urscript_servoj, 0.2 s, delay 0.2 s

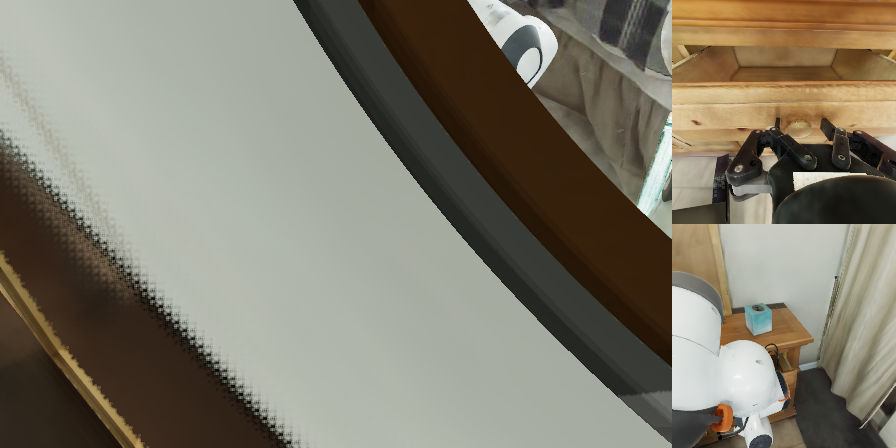R joints -59 50 32 -138 72 143 5, 404 41 -176, 33 80 -49, 93 -38 1, 72. Camera 92 817 752, 30 -58 -76, -89 -45 0
servoj([-1.0332, 0.8756, 0.5554, -2.4043, 1.2561, 2.4993, 0.0851])
rq_move(43)

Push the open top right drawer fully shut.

servoj([-0.9020, 0.9580, 0.6457, -2.3466, 1.4278, 2.6160, 0.0355])
